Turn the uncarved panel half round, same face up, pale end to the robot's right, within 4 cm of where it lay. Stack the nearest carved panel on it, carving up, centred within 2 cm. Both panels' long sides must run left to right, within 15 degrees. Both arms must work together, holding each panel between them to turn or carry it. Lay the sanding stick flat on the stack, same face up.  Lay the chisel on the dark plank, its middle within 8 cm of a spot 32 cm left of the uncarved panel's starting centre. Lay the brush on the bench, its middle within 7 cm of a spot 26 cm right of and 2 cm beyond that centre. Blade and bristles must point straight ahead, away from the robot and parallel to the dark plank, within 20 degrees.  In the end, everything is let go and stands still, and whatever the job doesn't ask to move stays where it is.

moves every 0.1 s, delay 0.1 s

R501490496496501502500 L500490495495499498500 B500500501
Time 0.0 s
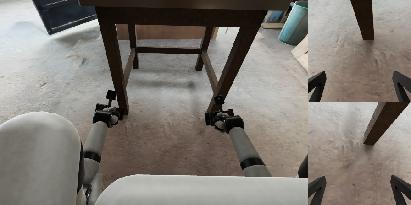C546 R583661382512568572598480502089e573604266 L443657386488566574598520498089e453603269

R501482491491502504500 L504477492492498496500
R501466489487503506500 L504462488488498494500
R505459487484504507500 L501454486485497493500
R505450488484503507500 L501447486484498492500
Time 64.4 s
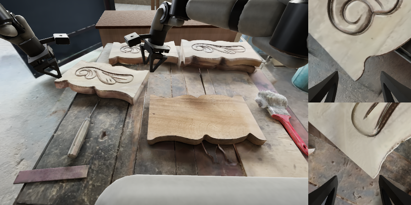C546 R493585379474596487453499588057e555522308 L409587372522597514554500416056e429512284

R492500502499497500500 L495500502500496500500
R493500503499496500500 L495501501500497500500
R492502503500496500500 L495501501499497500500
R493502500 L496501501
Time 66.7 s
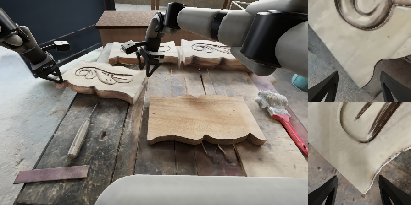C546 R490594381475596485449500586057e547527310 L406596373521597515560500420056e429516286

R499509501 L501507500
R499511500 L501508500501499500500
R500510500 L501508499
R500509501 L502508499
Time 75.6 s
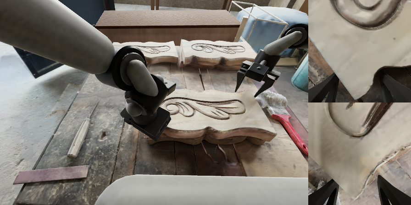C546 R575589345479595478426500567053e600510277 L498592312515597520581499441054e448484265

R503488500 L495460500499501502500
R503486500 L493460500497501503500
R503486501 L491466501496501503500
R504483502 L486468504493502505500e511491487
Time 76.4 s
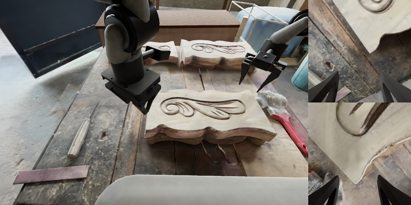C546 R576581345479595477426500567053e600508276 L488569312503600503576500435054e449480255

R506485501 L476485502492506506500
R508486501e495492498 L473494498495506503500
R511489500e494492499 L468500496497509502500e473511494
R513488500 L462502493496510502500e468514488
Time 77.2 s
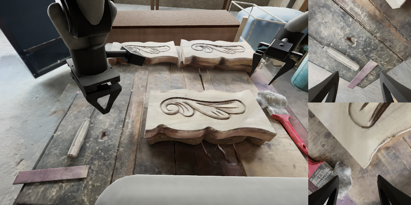C546 R582574345480595478426500567053e599506275 L465567311493600496557501418054e435487250

R511498499 L477505495500506498500e491507473
R512499498 L478507492501506498500
R515499498e496498502 L474506495503510498500
R512499498e495497502 L479505494501506498500e490514473
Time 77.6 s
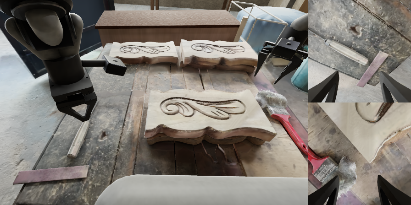C546 R586573346478595479426498567053e599506275 L455571308495600497546500411054e429492238

R512498499 L479505494501506498500
R503496500 L486503497502506499500
R502498500e498498501 L491503496e494509488
R508498499 L487505494501505498500
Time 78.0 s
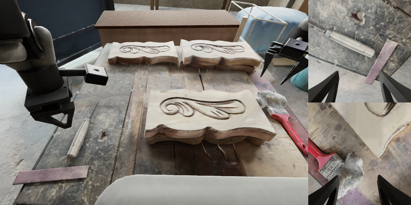C546 R589573345479595478427499568053e599506276 L448573306497600499541500409054e426499227

R511496500 L476512487500510497500
R516497498 L469515482501510497500
R514499498 L476513481502511498500
R511500498 L484512480502510498500
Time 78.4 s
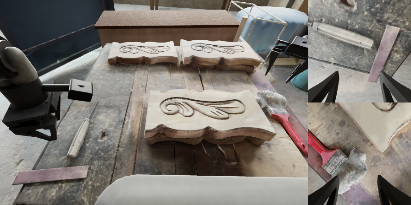C547 R594573342479595479426499568053e599507273 L440579298499600499524499403054e424511214

R509500498e494498504 L490512480502508498500
R508499499e493497504 L494508485502507499500
R506498500 L497505491501504499500e505511484
R499496502 L498504493501503499500e507498489
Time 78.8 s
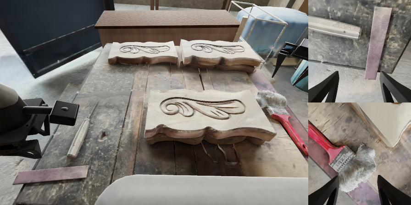C546 R597573344479595478427500568053e598507277 L436582293501600499515499401054e424524204

R500497501 L498508489499503499500
R503497500 L499512486498502498500
R504497500 L499506491
R503498499 L500504493500502500500e507496492
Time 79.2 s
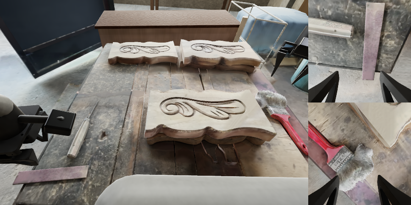C546 R597572344479595478426499568053e597507278 L435584290500600499510499401054e427525199

R503498499e493497503 L500505493e508491493
R503498499e493497504 L498505493500502499500
R503498501 L498504494
R499496503 L498501498
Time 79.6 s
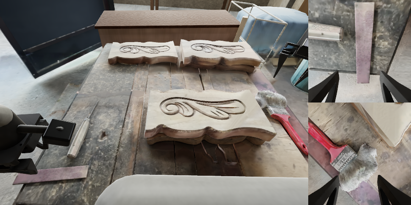C546 R598573344480595477427501568053e596506278 L435586287501600499508499400054e429525197

R500497502 Le502493500
R500497501 Le501492501
R500498501
R499498501
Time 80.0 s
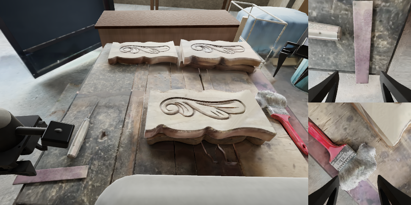C546 R598573344479595477427500568053e596506279 L435587287501600498508498400054e429524196

R500498501
R500498500
R500498500
hold
hold
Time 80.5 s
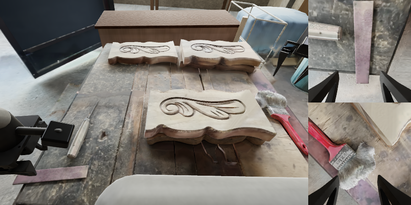C546 R598572344480595478426500568053e596506279 L435587287501600499508499400054e430524196

hold
L501512497
L502523495
L503524493
L501519496e500484506
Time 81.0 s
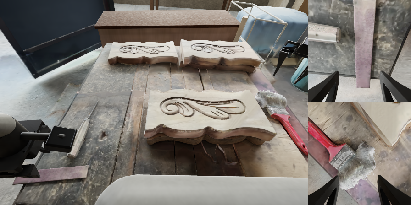C546 R598572344480595478426500568053e596506279 L436592286501600500508500400054e430523197

L500517498e498481509
L501517496
L501513498
L500511498
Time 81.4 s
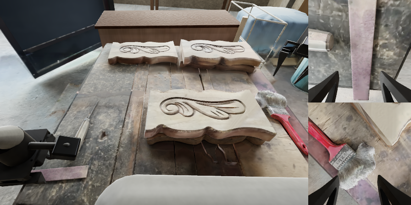C546 R598572344480595478426500568053e596506279 L436598286501600501508501400054e430519199

L499509497
L498508498e497488509
L498509498e497486511
L498506498
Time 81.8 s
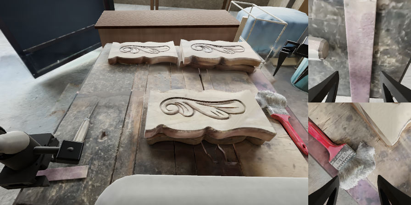C546 R598572344480595478426500568053e596506279 L435602285502600500508499400054e429517201

L501505499
L500505500
L500505499499499501495
L500502499499499501495
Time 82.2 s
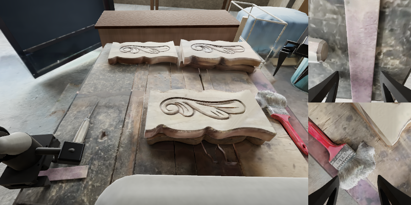C546 R598572344480595478426500568053e596506279 L435602286501600501508501400053e428515202

L500502498499499500490
L500502498499499500490
L500502498499500500490
L500502498499500500490
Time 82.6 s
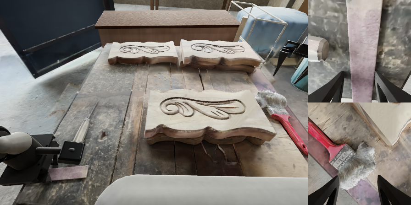C546 R598572344480595478426500568053e596506279 L435603286500600500509500400038e428515203

L501501498499500500490
L501501498499500500490
L500501498500500500490
L500501498500500500495
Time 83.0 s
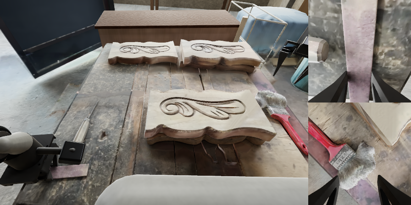C546 R598572344480595478426500568053e596506279 L435603286500600500508500400030e428515203

L501501498499500500495e500496502
L501501499499500500495e500496503
L500501498499499500505
L500501498
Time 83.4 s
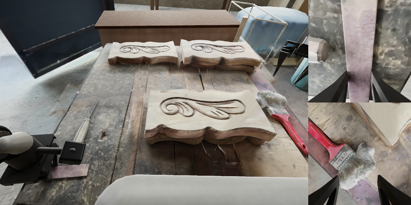C546 R598572344480595478426500568053e596506279 L435603286500600500508500400030e428514203

L500501498
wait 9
L500487498
L500472498
L500456501
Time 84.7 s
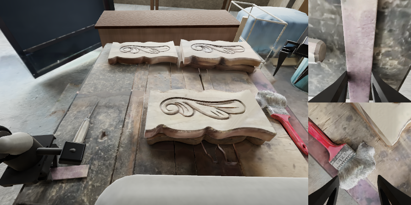C546 R598572344480595478426500568053e596506279 L436600284501600497509497400030e429515201

L498448506503500501500
L509450507
L518454510
L528472514
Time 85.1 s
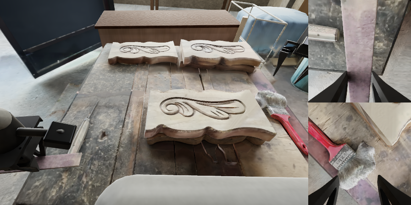C546 R598572344480595478426500568053e596506279 L439581286501600499510499401030e430517198

L532488517
L536496517
L524495514502503501500
L524495514502503501500
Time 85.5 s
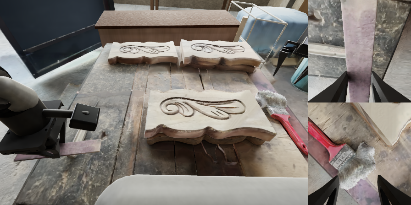C546 R598572344480595478426500568053e596506279 L450579292500600498509499400030e425513208

L529497514
L535496517
L524496512
L524496513
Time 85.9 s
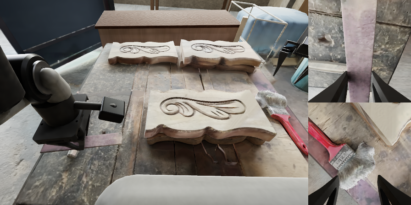C546 R598572344480595478426500568053e596506279 L462579296500600499509498400030e422505225

L529497515
L536497518
L525499510e510480536
L524499511e515480533
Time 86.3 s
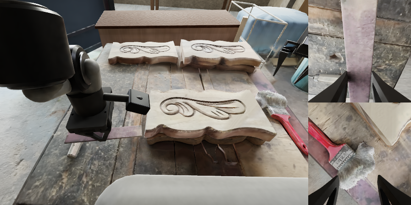C546 R598572344480595478427500568053e596506279 L474580300501600497509497400030e423498242

L529495517
L537494521503502501500
L525499511
L524499511
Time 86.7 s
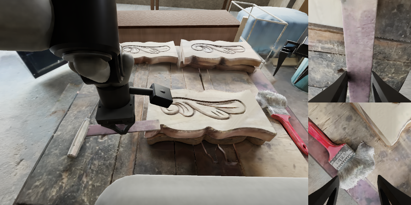C546 R598572344480595478426500568053e596506279 L484580305500600499508499400030e429493256

L530497514e522490534
L537496519e528490540
L527496512
L527496512
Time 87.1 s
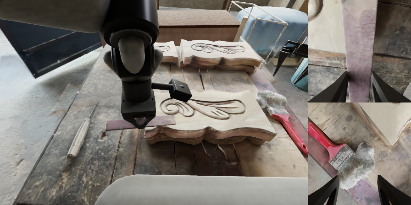C546 R598572344480595478426500568053e596506279 L494580310500600499508499400030e436492269

L531497514
L539496518
L527498509
L526497510
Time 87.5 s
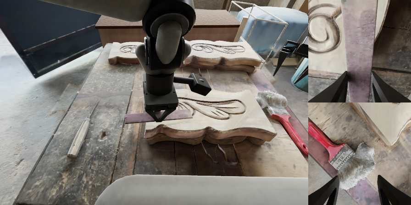C546 R598572344480595478426500568053e596506279 L505580314500600499508499400030e445492279

L531496514
L540496518
L528498509
L527497509
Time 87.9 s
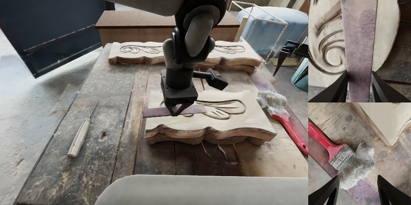C546 R598572344480595478426500568053e596506279 L516580319500600499509499400030e454494287

L532496513
L540495517
L529497508
L525498507
